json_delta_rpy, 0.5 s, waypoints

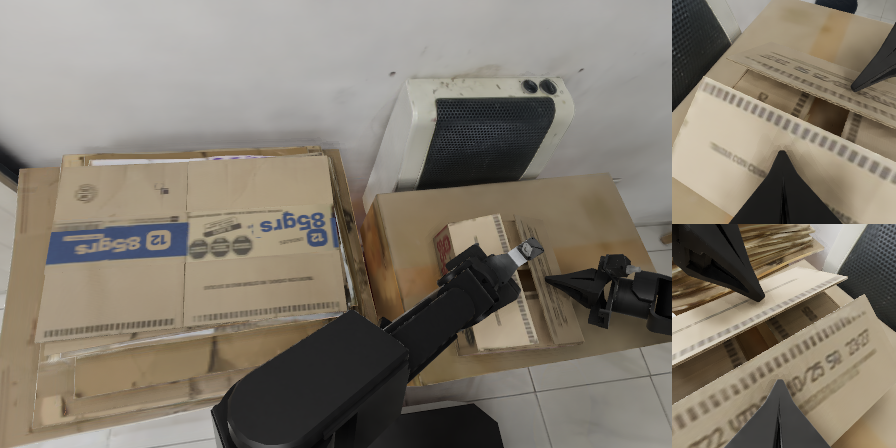R 430 -147 127, 46 65 -61, 82 -57 2, 0. L 464 -46 126, 37 -70 -60, -89 -46 -1, 0. Camera 315 322 733, 38 -15 -92, -12 -99 11

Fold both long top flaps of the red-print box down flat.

{"right": {"position": {"x": -4.4, "y": 2.1, "z": -16.8}, "rotation": {"roll": 0.0, "pitch": 0.6, "yaw": -0.2}}, "left": {"position": {"x": -3.9, "y": -2.8, "z": -18.0}, "rotation": {"roll": 0.4, "pitch": 0.6, "yaw": -0.3}}}
